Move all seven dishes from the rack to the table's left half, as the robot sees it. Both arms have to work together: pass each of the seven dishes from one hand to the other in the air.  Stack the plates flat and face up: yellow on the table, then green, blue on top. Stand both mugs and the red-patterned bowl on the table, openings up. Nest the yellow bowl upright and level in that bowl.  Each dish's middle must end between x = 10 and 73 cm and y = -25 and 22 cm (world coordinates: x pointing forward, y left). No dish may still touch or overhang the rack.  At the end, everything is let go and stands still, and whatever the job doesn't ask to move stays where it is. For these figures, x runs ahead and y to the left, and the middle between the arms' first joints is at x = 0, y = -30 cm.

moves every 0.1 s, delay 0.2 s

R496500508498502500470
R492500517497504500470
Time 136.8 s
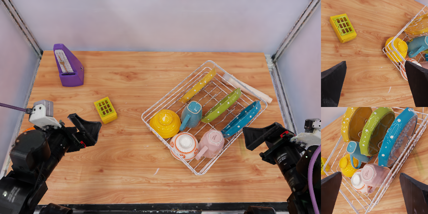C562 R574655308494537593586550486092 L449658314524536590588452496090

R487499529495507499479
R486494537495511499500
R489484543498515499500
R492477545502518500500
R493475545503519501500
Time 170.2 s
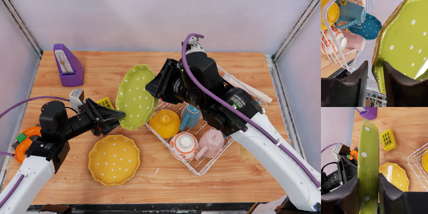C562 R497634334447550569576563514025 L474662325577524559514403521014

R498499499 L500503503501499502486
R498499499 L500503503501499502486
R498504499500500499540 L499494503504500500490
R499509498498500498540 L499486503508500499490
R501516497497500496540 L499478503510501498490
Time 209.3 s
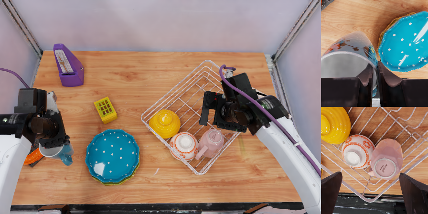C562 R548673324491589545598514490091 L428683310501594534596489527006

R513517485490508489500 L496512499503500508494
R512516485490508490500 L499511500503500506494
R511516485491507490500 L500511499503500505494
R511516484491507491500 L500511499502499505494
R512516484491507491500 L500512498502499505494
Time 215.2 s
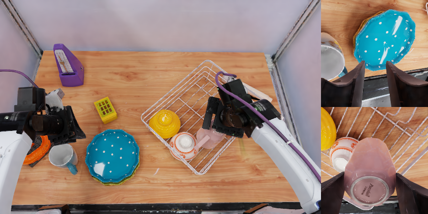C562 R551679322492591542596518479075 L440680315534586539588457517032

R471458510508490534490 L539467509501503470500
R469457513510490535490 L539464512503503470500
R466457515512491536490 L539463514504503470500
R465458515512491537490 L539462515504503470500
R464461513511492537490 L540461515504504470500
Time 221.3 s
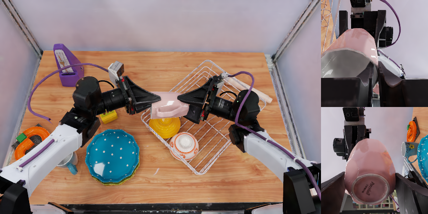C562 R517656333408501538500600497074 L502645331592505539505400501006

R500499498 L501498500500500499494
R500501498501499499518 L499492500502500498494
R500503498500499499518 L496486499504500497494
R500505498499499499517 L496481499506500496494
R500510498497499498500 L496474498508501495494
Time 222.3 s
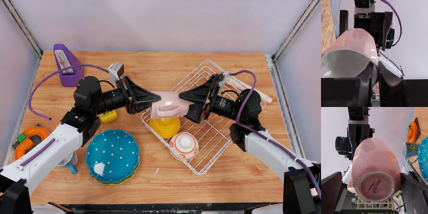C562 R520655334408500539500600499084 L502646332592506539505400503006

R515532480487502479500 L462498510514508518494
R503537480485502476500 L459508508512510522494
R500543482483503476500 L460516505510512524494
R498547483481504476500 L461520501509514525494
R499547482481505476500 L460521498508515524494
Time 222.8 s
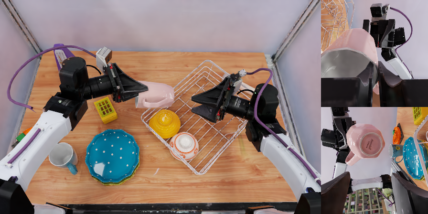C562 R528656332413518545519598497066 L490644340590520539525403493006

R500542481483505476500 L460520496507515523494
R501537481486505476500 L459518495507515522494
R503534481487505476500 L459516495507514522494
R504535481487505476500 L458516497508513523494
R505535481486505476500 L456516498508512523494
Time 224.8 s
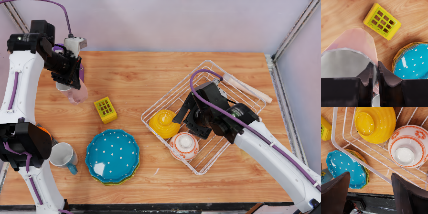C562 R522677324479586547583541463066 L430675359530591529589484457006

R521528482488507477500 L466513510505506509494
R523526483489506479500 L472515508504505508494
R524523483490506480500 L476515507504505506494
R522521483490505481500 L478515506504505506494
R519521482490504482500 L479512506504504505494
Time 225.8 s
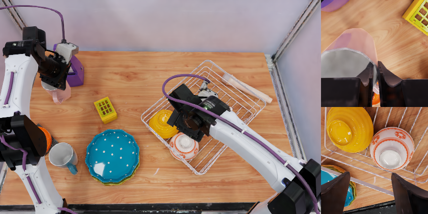C562 R523683323505591542586517453066 L415685364517593532588500452006

R519518482491502485500 L490507501503503501494
R519518482491502485500 L490508501503502501494
R519516483491502486500 L491506500502502501494
R520514483492502487500 L492501500503502501494
R520513483492501487500 L492497501503502501494
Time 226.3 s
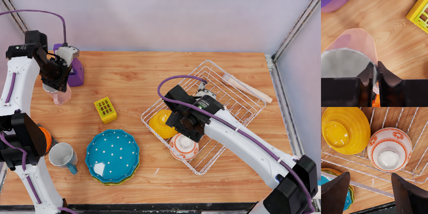C562 R523685323509591541586513451066 L414689364517593531588500452006

R520513483492501488500 L492497501503502501494
R519513482492500488500 L493497499502502501494
R517512484492500490500 L493497499502502501494
R515509485493500491500 L494497499
R512507488494501494500 L496497499
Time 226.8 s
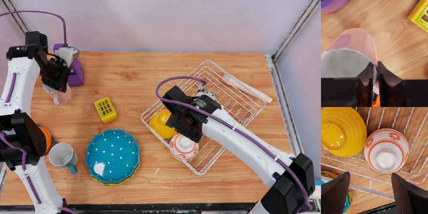C562 R525687322514591539586508450066 L413689364517593532587501451006

R509505491496500496500 L499495499
R505503495498500498500 L501494500
R502502497 L502494500
R501502498 L502493500
R501502499 L502493500
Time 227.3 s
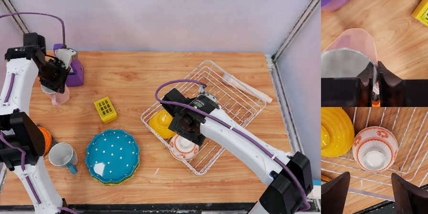C562 R527688320519592535586501450066 L412690364516593532587502450006

L502493500
L502493500
L502494500
R499499501 L502495500
L502498500
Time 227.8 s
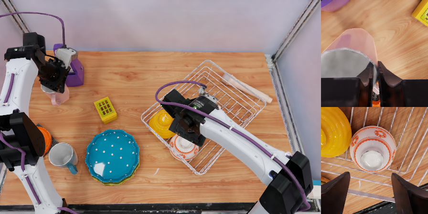C562 R528689319520592534587500450066 L412689364516593533587503450006

R499499501
R499498501 L502501500
R499498501
R499498501
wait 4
R500507500 L499511498498501498494
R500516501501500500500 L498521497496502496494
R500528501501500499500 L499531497496502496494
R499533503 L497538498496502496494
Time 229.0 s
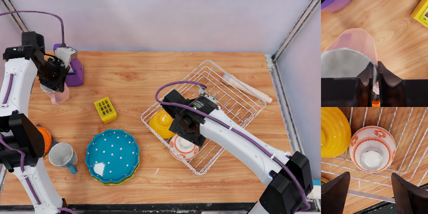C562 R528690319520592534587499450066 L412689364518593533586502450006

R497532505503500499500 L496537498495502498494
R496531507504500499500 L497529498495501498494
R495522507504500499495 L497525499495501499494
R496516507503500499495 L498527497494501498494
R497510506502501499492 L498528495493501498520
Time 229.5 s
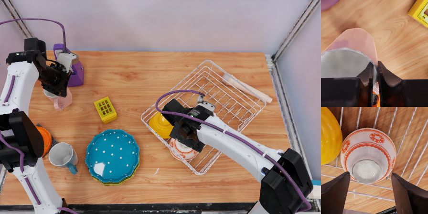C562 R529701318521591535587499450065 L413694362521593531586498449006

R498508504501501499495 L498529494493501498520
R500508502500501498492 L498528495493501499518
R501509501499501498495 L497528494493501499500
R501508500 L498528492492501499500
R501506500 L498528492492501499500
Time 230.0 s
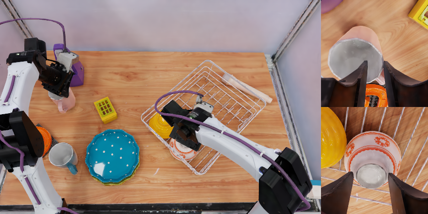C562 R528702320521591537587500450053 L413694363521592532586498449024

R500502500 L498528491491501499500
L498526492492501499500
R500501500500500500460 L498511493493500499500
R500501500500500500460 L499491495496500499500
R499502500500500500460 L501468496497496500500
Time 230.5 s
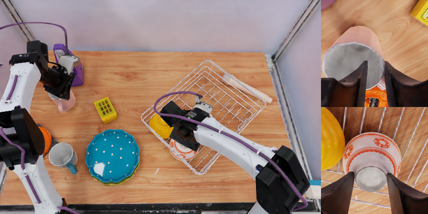C562 R529703320522590536587499450049 L412701362522594526586494449024

R499502500499500501460 L503453499498493500500
R500497501500500501460 L515461490495486501491
R500492502 L527478478490479501491
R505486505 L529494471488479502493
R510480509501500501490 L529494473490482502500
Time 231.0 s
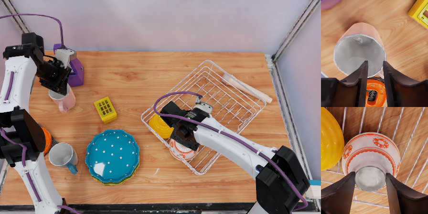C562 R529702320522590537587499450049 L413692363520594526590493456017

R513469512 L523487478494484503500
R515459514502500502490 L517481483497484503500
R510447514505498510490 L516480484498485504500
R503440511507495517490 L519481484499486504500
R497437505508492524490 L520483483499486503500
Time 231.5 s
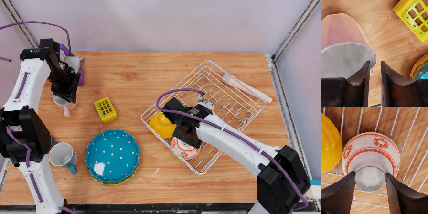C562 R532699323523590536586498449049 L422696356516597517595489472016

R491436504509490529490 L519484484499486503500
R487441504509488531490 L518484486499486503500
R483448506510487532490 L517484488500486504500
R479455506510486532490 L517485487500487504500
R476458506510486532490 L517485487500487504500
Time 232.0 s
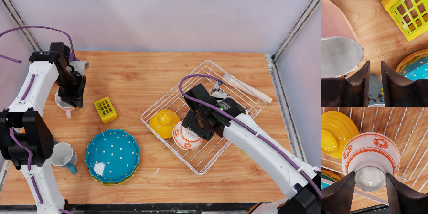C562 R533682324498590543585524453049 L428698351513598512598489485016

R473457508511486533490 L517484488501487504500
R471455509513486534490 L516484489501487504500
R470454510515485535490 L517485488501487504500
R470453510516485536490 L517486489501487504500
R469451510517485536490 L517486488501487504500
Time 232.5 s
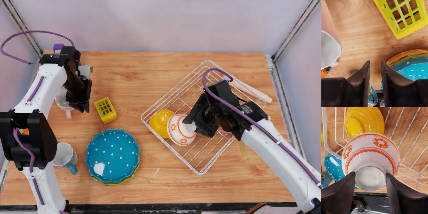C562 R528677325469584544577550460049 L435699347511599507599490496016

R468449511518485536490 L516486489501487504500
R467447510519485537490 L516486489501487504500
R467445510519485538490 L516486489501487504500
R469444509519485538490 L516486488501487504500
R470441508520486538490 L516486488501487504500
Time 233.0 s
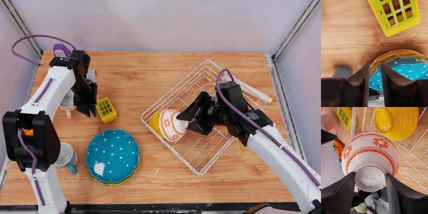C562 R521675327441567545561574470049 L441701343508600503599492508016

R472440508521486538490 L515486488501487504500
R473441506521486536490 L514486490501487504500
R480446505519487529490 L510485492502490504500
R483448504518488526490 L508485493502491504500
R486450501518488524490 L506485493502493504500
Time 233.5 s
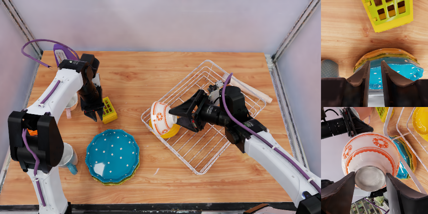C562 R513670330420540545534592479049 L447702340506600501598493520016

R488453500517489523490 L506486492502493504500
R490457498516490520490 L505486492502494504500
R492458497516490519490 L505486491502494504500
R492457496516490519490 L506485492502494504500
R492458496517490519490 L506485492502494504500
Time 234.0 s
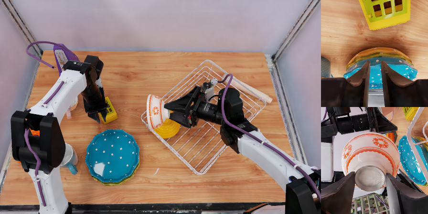C562 R509666333413522544517597484049 L450703339506600499597495525016

R494462494515491515490 L505484493502495503500
R498464492515492512490 L502484494502496503500
R500464491514493509490 L500484495502497503500
R501466491514494507490 L500484495502497503500
R501471491513494505490 L500484495503498503500
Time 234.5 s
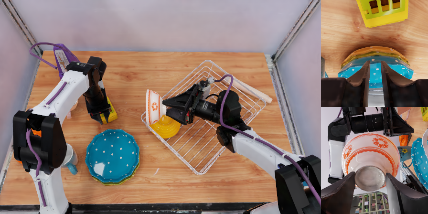C562 R507663334410510542505599488049 L451703338505600499596495528016

R502473492512495505490 L499484495503498503500
R501475492511495504490 L499485495502498503500
R500478493509496503490 L499489496501499502500
R501482496507498502490 L499496497
R502485498506499502490
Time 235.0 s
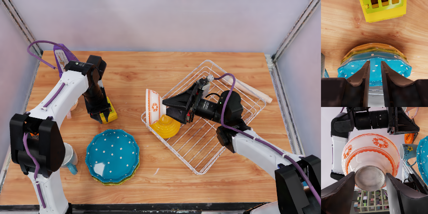C562 R506659332408504538502600494049 L451699337503600502595496530016

R502488501504501501490
R501493503503501501490 L501501502
R500497504 L501501502
R500499504 L501501502
R500500504 L501501502
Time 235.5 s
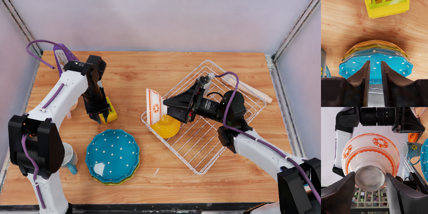C562 R507655331407501537500600499049 L451699337502600501595498531016

R500500503 L501501502
R500502503 L501501502
R500503502 L501501502
R500503502 L501501502
R500503501 L500501502
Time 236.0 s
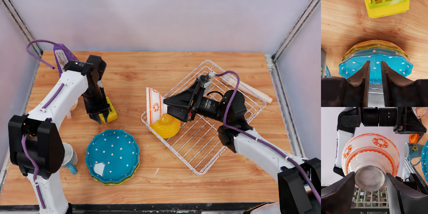C562 R507655331407500537500600500049 L451698337502600501595497531016

R500503501
R499503501 L500502501
R500503501 L500502500
R500503501 L500502500
R500503501 L500502500
R499503501 L500510500
R500503501 L500518500
R500502501 L500526500
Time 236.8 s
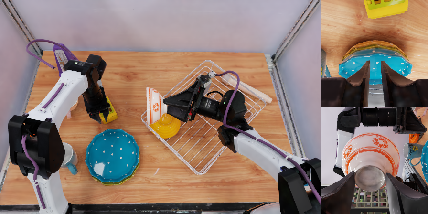C562 R507655331407500537500600500049 L451698337502600501595497531016

L499534498
L500538497
L500539498
L502529495
L504520492
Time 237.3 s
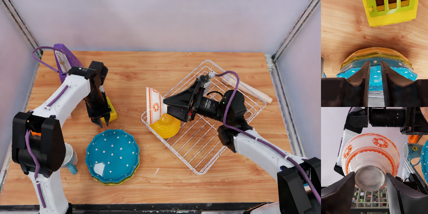C562 R507655332407500537500600500049 L451708336502600499595499531016

L505511491
L506506490
L504501493503499500500
L502497496503498499500
L501493499504498499500
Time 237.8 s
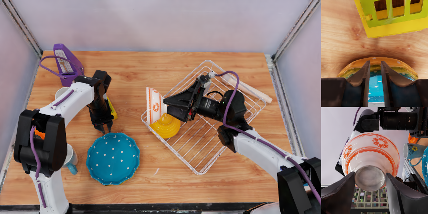C562 R507655332407500537500600500049 L452715332502600497596499529016

L500492500504498499500
L499482503504498499500
L498473506504498499500
L498460508505498495500
L498450509506499490500
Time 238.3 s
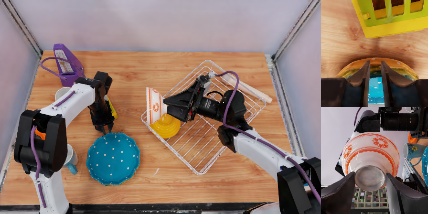C562 R507655332407501537500600499049 L453714333502600499596498529016

L504444504508499484517
L507442499509500480517
L514444495509501477513
L519446494509503476500
L522449494509503475500
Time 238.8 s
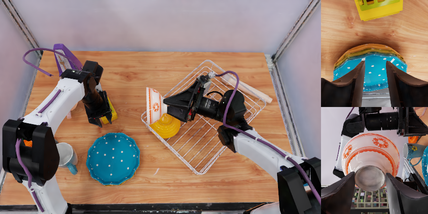C562 R507655332407501537500600499049 L454698336516598510593481531033

L523450494509503475500
L523450494510503474500
L523449494510503474500
L524449495511502473500
L524450497511502473500
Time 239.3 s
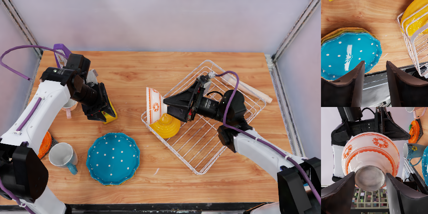C562 R507655332407501537500600499049 L461680334541589519585455525033

L525451498511501472500
L525450498511501472500
L525450498511501472500
L525448499511501472500
L524446500512501471500
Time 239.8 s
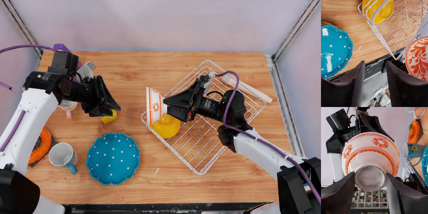C562 R507655332407501537500600499049 L469665332564572528570431518033

L524445500512501471500
L524445500512502471500
L524443500513502471500
L522446499513503473500
L520449498512503476500
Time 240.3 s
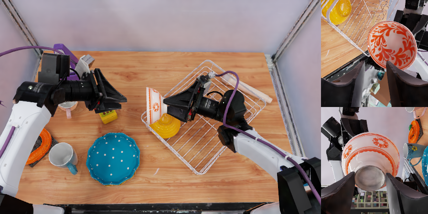C562 R507655332407501537500600499049 L476649332580547537547412510033

L516460498510503482500
L511471498508503488500
L506482498506503492500
L503489498505503495500
L503492496505503496500
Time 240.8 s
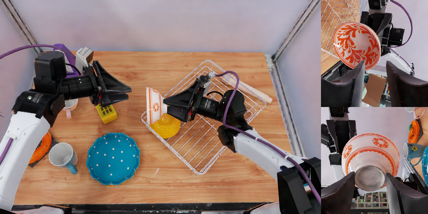C562 R507655332407501537500600499049 L481638332587529540530405504033

L502493496504503497500
L502493496504503498500
L501493497503502498500
L501496499
L500498499
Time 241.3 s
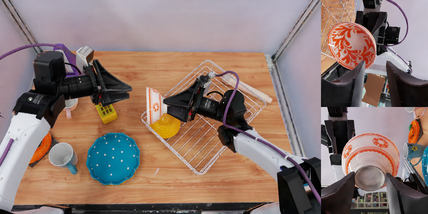C562 R507655332407501537500600499049 L481636332589525539527404501033

hold
L500503500
L500503501
L499502501
L499502501
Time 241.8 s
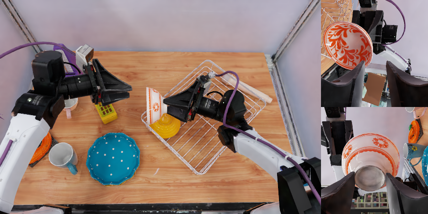C562 R507655332407501537500600499049 L481635331589524539526404499033

L500502501
L500502501
L500502501
L500502501
hold
L500502501
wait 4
L506505500
L513508499
L523512498499499500500
L529511500500498499500
L531507503502497498500
L531502506504497498500
L527499509505496498500
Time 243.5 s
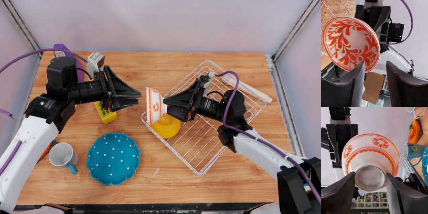C562 R507655332407501537500600499049 L490642328589527536528404504033

L525500511505496498500
L516502512503496499500
L508502512503497499500
L502500511503497499500
L501498509503498499500
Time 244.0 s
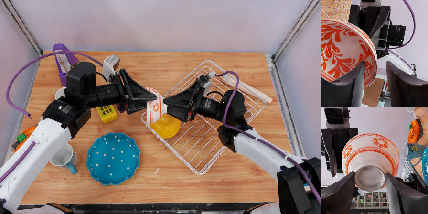C562 R507655332407501537500600499049 L499643329589526537527404503033

L501498508503499499466
L501499507502499499466
L501499506502499499478
L500497504502499499494
L500497504502499499494
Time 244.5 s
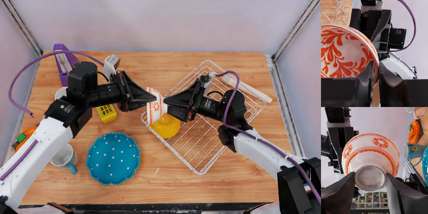C562 R507655332407501537500600498049 L499643330589526538527404502006

L500497504502499499493
R499501499500500499539 L498493503503500498493
R499503499499500499539 L496488502504500497493
R500504499498500499537 L496486501505500497494
R500507499 L497484499505501497495
R511508499497500499500 L497484498504501497495
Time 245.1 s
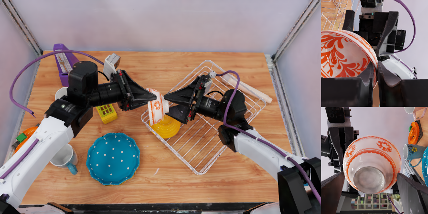C562 R507655332408501538500600499087 L499642331589524539526404500005

R521509499497500498500 L497484497504502497495
R531512499498498495483 L490493497505503502495
R537516497500496491483 L483501497505504508495
R524524495501491484487 L473511497506505515495
R508529494502488478500 L468518495506507520495
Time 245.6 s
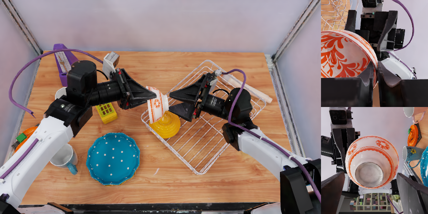C562 R514654335408501540502600502071 L497643332588524541527404498005

R495530494503485475500 L466522493507509522495
R490536494503485473500 L465526491506511524495
R489545492500485472500 L464529490505511525495
R488553491498485471500 L463529490505511526495
R490553490498486470500 L461529490506510526495
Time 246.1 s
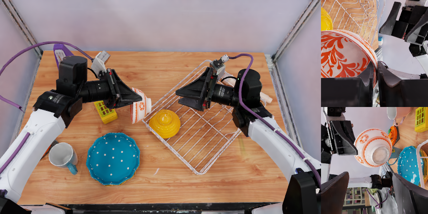C562 R516654339407518533525595520070 L486653334581544539550414493005

R492550491500487470500 L460528490506510526495
R494547491501488470500 L460528491506510526495
R495545491501488470500 L460527492506509526495
R496545491501488470500 L459526493506509527495
R497545491501488469500 L458525493506509527495
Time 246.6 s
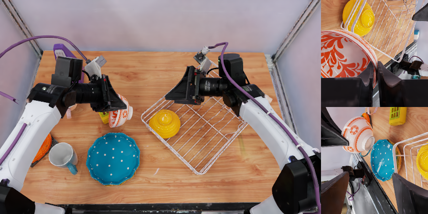C562 R511662341413542525549580535070 L473666334567565537573434484005

R498544490501488469500 L457526494505509527495
R499543490501488469500 L457527494504509527495
R500542490502488469500 L456529494504508527495
R502541490502488469500 L455532492503508528495
R503542490502489468500 L455534491502508528495
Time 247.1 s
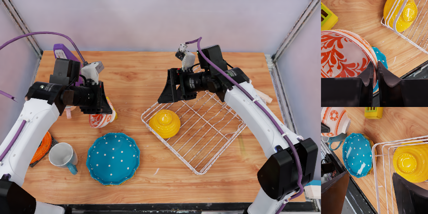C562 R506668344426564523565556551070 L460676335547579539588460475005

R505541490502489468500 L455532493503508529495
R506542490503489468500 L456529497505508529495
R508540489502489469500 L459526499506508528495
R511536488500492475500 L468517500505507522495
R512533488499493477500 L474512500505507520495
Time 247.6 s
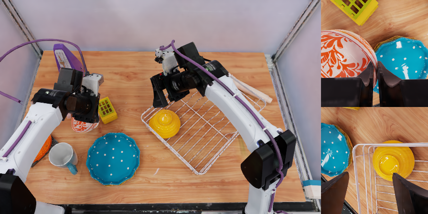C562 R503676345445580525570527565070 L446691333522590538594490469005

R513531488498494479500 L479509501505506518495
R511530489498494480500 L481510499505506517495
R508529488497494481500 L484509497504506516495
R508526486496495485500 L489503498503505512495
R508524486496495486500 L492500499503505511495
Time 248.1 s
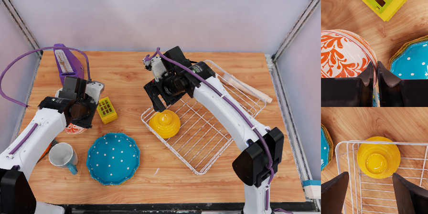C562 R504681346459587529570509571070 L439699333507591540593509465005

R509522487496496487500 L494498500503504510495
R509523486496496487500 L495502497502504510495
R508525485495496487500 L495504496502504511495
R507526485495495487500 L494505496501504511495
R508527485494496487500 L494503497501503510495
